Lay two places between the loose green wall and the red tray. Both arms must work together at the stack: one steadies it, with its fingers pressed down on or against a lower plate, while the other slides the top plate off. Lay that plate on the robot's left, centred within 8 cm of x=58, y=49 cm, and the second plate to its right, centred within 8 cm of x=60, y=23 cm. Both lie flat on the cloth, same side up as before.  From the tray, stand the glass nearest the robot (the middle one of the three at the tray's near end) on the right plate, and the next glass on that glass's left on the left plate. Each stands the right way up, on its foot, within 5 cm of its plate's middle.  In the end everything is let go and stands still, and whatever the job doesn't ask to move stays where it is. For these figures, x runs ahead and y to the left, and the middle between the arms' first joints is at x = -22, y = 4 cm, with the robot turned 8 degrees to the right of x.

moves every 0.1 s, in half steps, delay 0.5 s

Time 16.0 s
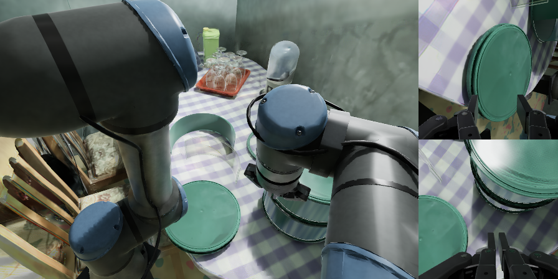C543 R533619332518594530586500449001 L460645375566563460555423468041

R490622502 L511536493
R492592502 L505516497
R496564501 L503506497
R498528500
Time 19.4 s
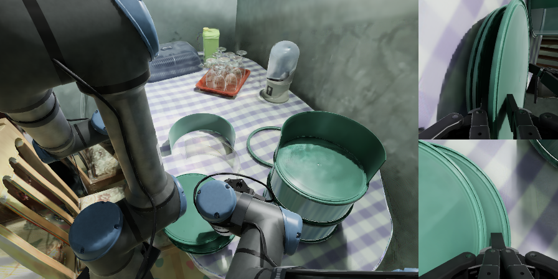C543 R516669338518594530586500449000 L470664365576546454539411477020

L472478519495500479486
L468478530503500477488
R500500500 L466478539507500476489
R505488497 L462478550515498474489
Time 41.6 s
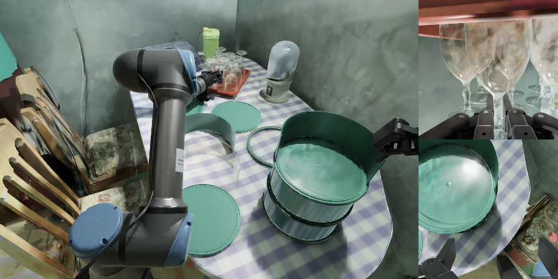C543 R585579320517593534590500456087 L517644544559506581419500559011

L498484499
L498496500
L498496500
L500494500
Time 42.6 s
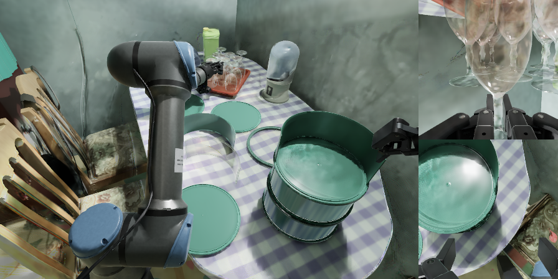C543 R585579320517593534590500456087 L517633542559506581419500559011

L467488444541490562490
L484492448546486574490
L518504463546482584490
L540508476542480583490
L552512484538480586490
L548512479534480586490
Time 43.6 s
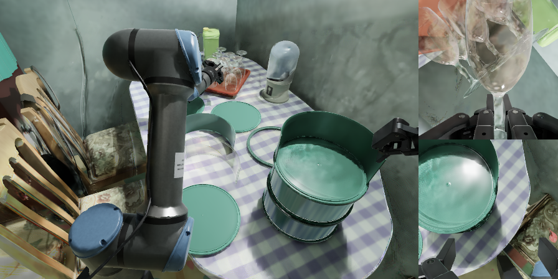C543 R585579320517593534590500456087 L517632531541507591442425532011

L531510446515482593490
L530508442511482594490
L526508434508482595490
L521506431506482595490
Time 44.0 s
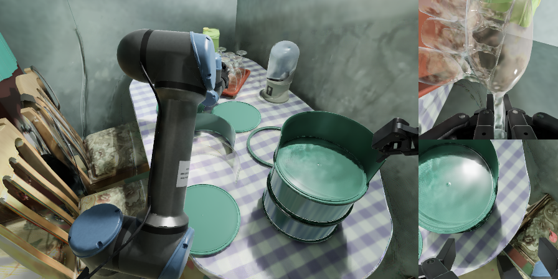C543 R585579320517593534590500456087 L525634525525509596490401512011

L517506424501484594490
L516504420497484595490
L513510423494484588490
L508518428492486582490
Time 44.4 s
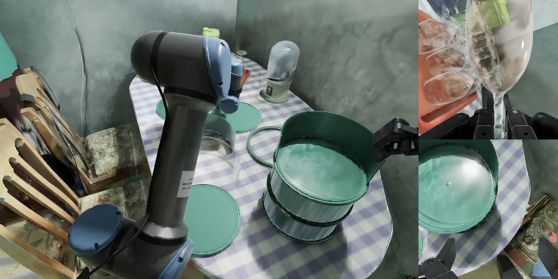C543 R585579320517593534590500456087 L530635515507511599548412506011

L506538445493488565490
L505554458492492553490
L503574477494494536490
L501584485494498528490
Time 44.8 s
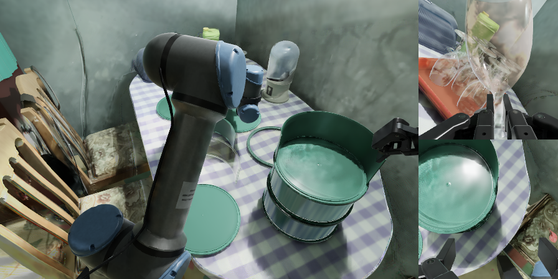C543 R585579320517593534590500456087 L533636501490510599588454514011

L501588494494500520490
L499582496495500515490
L500562498496500509490
L499548496
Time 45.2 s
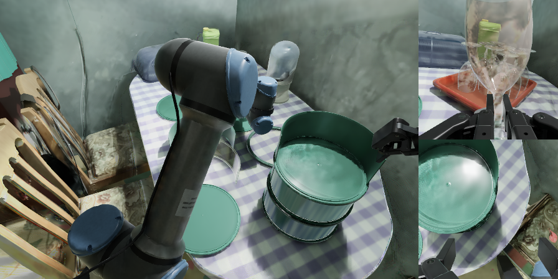C543 R585579320517593534590500456087 L533643493481509598597489520011

L501530496
L503524493
L502516491
L502512491
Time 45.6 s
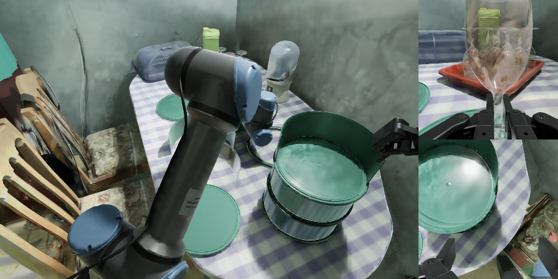C543 R585579320517593534590500456087 L533657492479509597598499521011

L501508494500500502521
L503504495500500502521
L501504496500500502521
L501504496498500500511
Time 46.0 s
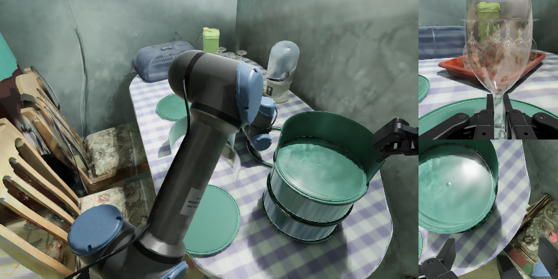C543 R585579320517593534590500456087 L533661491479510597598500521011

L500504498
L500504498
hold
hold
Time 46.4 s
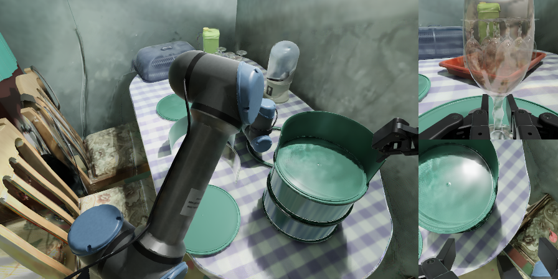C543 R585579320517593534590500456087 L534661490479509597598500521032

hold
hold
hold
L504496483500500500511
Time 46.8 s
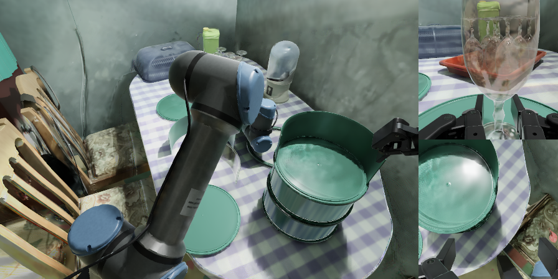C543 R585579320517593534590500456087 L533661490479510597598500521032

L509492467500502500511
L514482445500502500526
L515476439502502500516
L515452441501502496524
L513432450501504494511
L508398463502506489509
L504380472503506485500
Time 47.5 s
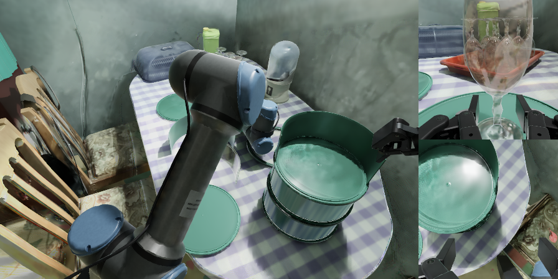C543 R585579320517593534590500456087 L535660485480510597598500520043

L485384495504508466500
L470402511505508450500
L445434537507510422500
L434452550507510406500
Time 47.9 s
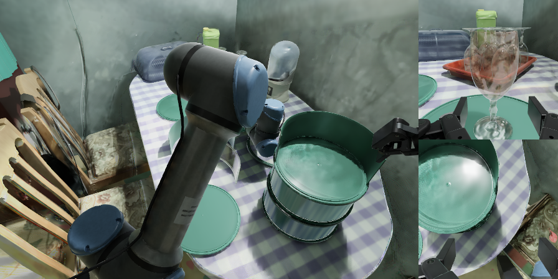C543 R585579320517593534590500456087 L537649475482510598598497518067

L418468554506510392500
L416468546503510390500
L416472538500510391500
L419472533498510392500
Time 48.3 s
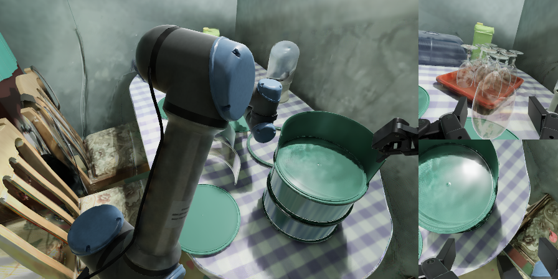C543 R585579320517593534590500456087 L533630477491511599594468512067

L432480542494512393500
L442484552490512394500
L458498577484514395500
L468506594480516396500
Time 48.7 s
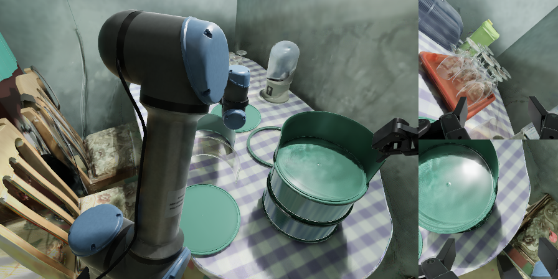C543 R585579320517593534590500456087 L520625485503510599559420506067

L476526618476516397492
L479536630472516398492
L474550635466516399488
L467556631462518400500
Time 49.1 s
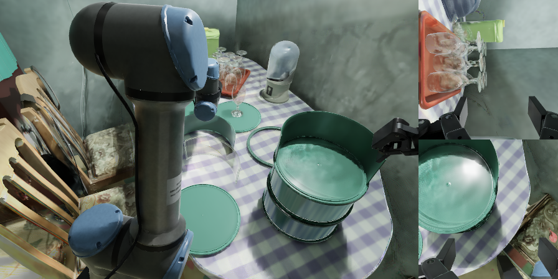C543 R585579320517593534590500456087 L507621495519508598487401510067

L456566619459518403492
L452568612458518405500
L464566584465514430495
L482560566475510454500
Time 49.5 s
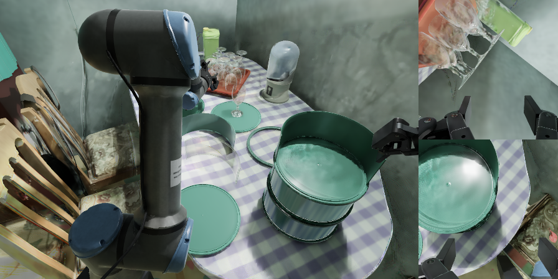C543 R585579320517593534590500456087 L504626514532507595437427526059

L498542537490504482500
L503528524496500493500
L504512507
L503508503
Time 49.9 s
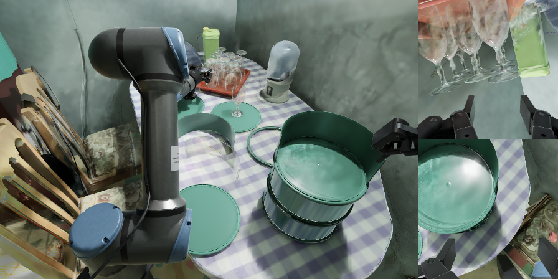C543 R585579320517593534590500456087 L495638538548505588413491548051

hold
hold
hold
hold
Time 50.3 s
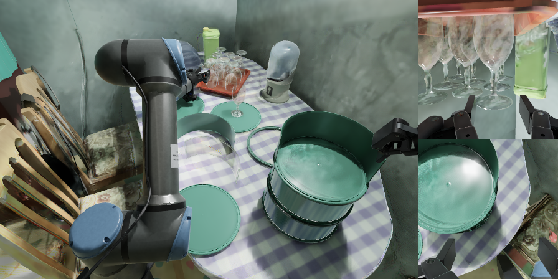C543 R585579320517593534590500456087 L496643543550505587413500550050

hold
L511502520500500500495
L522506540500500500495
L536510559500500500487
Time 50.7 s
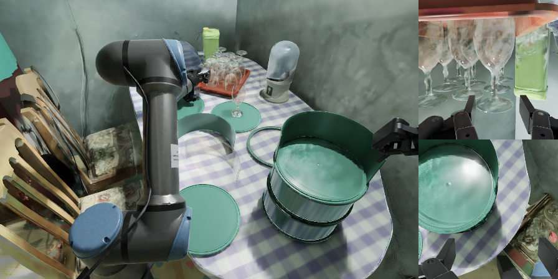C543 R585579320517593534590500456087 L496644543549505587413500550050

L542512564500500500492
L538510557500500500484
L529508547498502500492
L519504528498502499478
L515502521500500500486
L510502508500500500471
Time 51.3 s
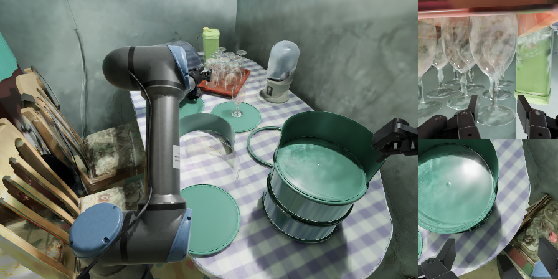C543 R585579320517593534590500456087 L501645553549505587413500549037

L505502505500500500482
L502502501500500500486
L500502502500500500490
L500500500500500500490
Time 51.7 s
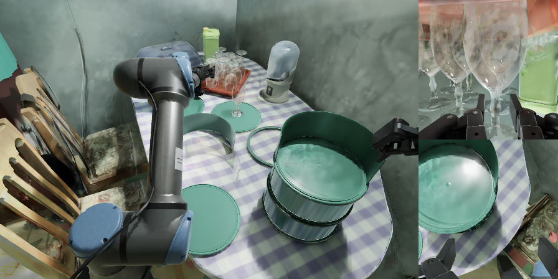C543 R585579320517593534590500456087 L505646559550505586413500550018

L502498500500500500490
L499480496
L496462493
L492438485
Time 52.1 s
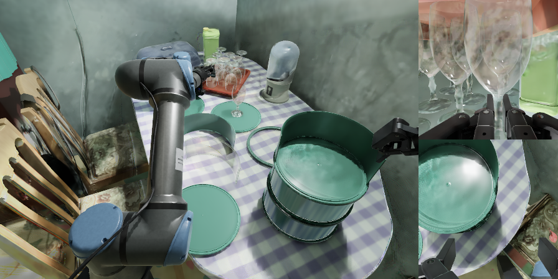C543 R585579320517593534590500456087 L505646560550505587413500550011

L487428480
L488438482
L491454488
L497476495
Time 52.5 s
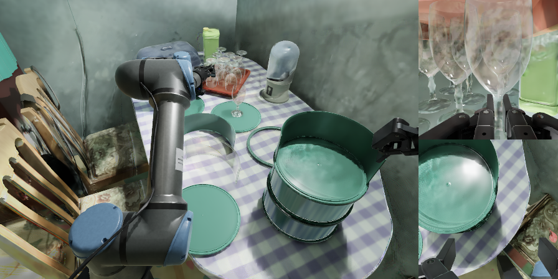C543 R585579320517593534590500456087 L506644560550505587413500550011

L500486498
L500494500
L500494500
L500494500
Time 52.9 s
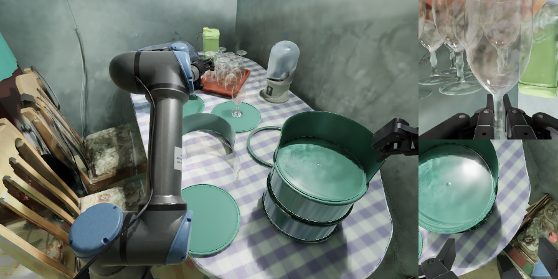C543 R585579320517593534590500456087 L504634557550505587413500550011

L500494500
L500494500
L500496500
hold
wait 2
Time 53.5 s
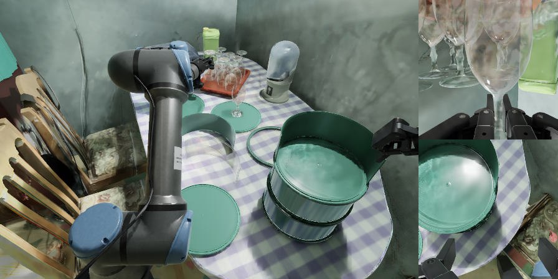C543 R585579320517593534590500456087 L504633556550505587413500550011

L487494478511498522490
L474488459522496542490
L457490440536496568490
L452498441543498578490
L447508449544502584490
L449514456544504582490
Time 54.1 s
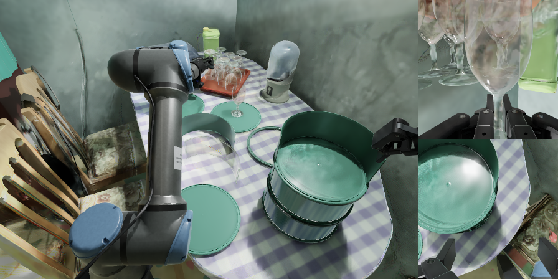C543 R585579320517593534590500456087 L503632556549505587413497550011

L450516460541506581490
L454518459544506582490
L456518459542506583490
L455518457544506582490
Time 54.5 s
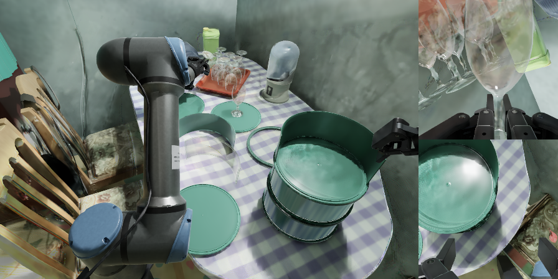C543 R585579320517593534590500456087 L495632545546505589426446541011

L456518453543506580490
L458518452543506580490
L460518450543506580490
L460518450544506582490
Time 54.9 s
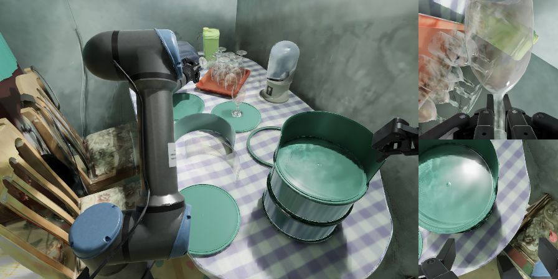C543 R585579320517593534590500456087 L486635537546505589467408523011

L461518447544506582490
L465518446544506582490
L467516444543506580490
L468516444543506580490
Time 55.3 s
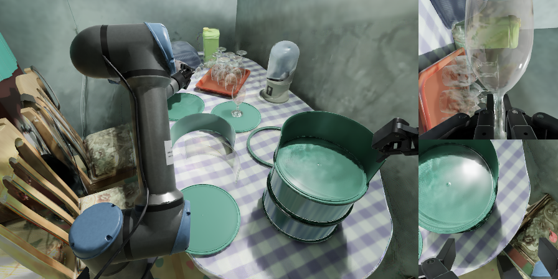C543 R585579320517593534590500456087 L479638529547505588518402496011

L471518445543506578490
L473522447542506576490
L478538458536504566490
L485554469529502555490
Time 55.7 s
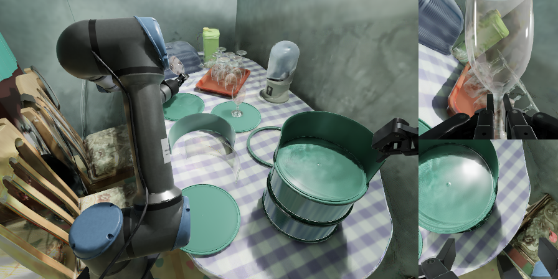C543 R585579320517593534590500456087 L473641520548505588559424473011

L492570485519500537490
L496582493515498527490
L500570500508498515490
L502554500504500507490
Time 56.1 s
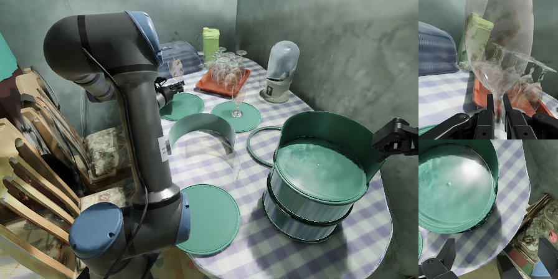C543 R585579320517593534590500456087 L467645509548505587586476454011

L501532498
L499522496
L497514495
L497512495
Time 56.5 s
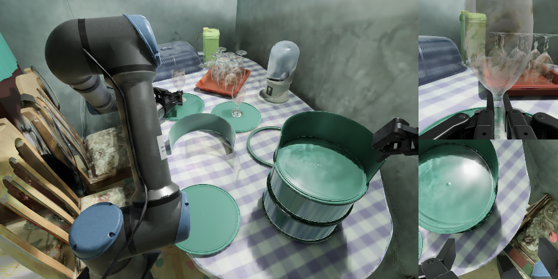C543 R585579320517593534590500456087 L466658507547505588588499453011

L497506495500500500515
L497504497500500500515
L499502496500500500522
L500500498498500500513
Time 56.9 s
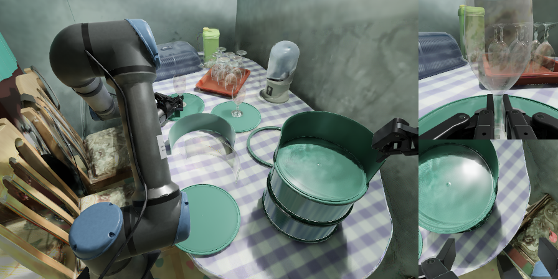C543 R585579320517593534590500456087 L466661507547505588588500453011

L500500498498500500507
hold
hold
hold
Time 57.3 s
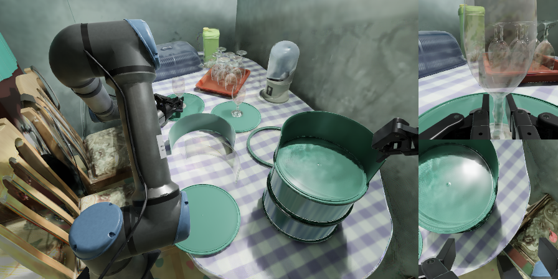C543 R585579320517593534590500456087 L465662506547505588588500453026

hold
hold
L493498487500500500509
L484494475500500500509
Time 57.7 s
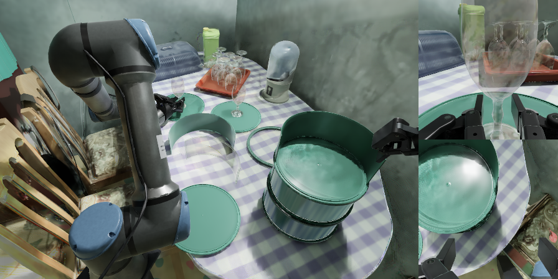C543 R585579320517593534590500456087 L465662506547506588588500453033

L476486458500500500523
L472480451500500500514
L471466445502500500526
L469454446502500500514
L472432449500500500522
L472420451500500500510
L477410452500500502517
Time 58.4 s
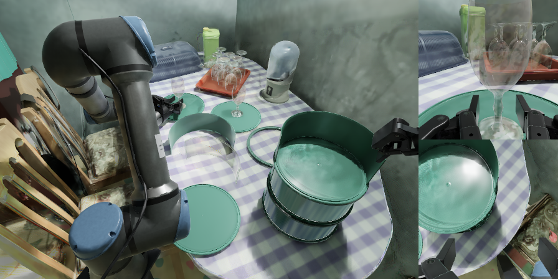C543 R585579320517593534590500456087 L462660500547506588588499453054

L479412452500500502508
L486432464500500502510
L490456476
L497482488
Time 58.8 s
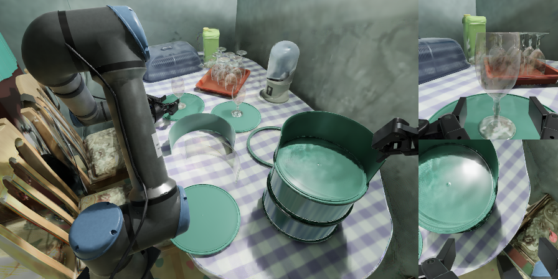C543 R585579320517593534590500456087 L456649490547505588588499453078

L499492494
hold
hold
hold
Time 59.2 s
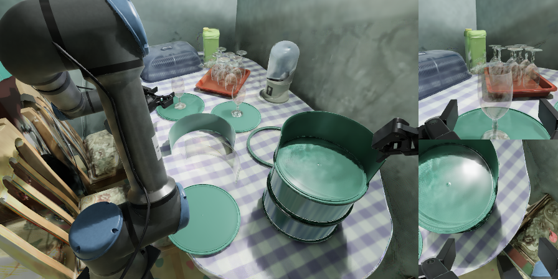C543 R585579320517593534590500456087 L453637484547505588588500453088

hold
hold
hold
hold
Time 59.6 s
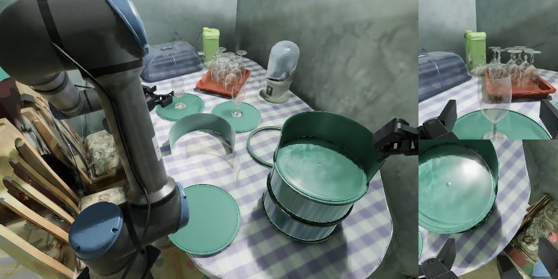C543 R585579320517593534590500456087 L453636483547505588588500453088

hold
hold
hold
hold
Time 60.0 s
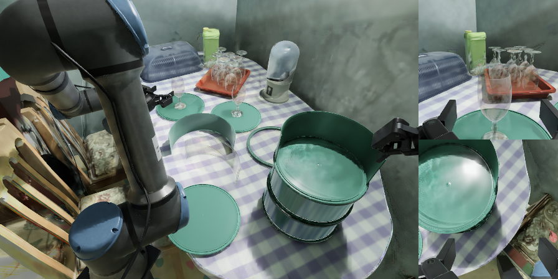C543 R585579320517593534590500456087 L453636483547505588588500453088

hold
hold
hold
hold
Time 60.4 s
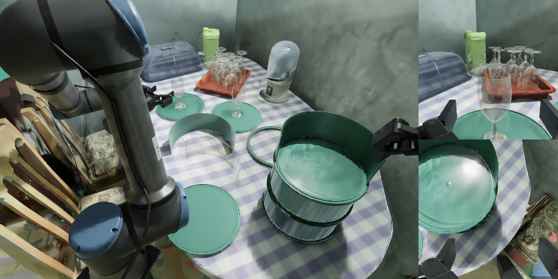C543 R585579320517593534590500456087 L453636483547505588588500453088

done
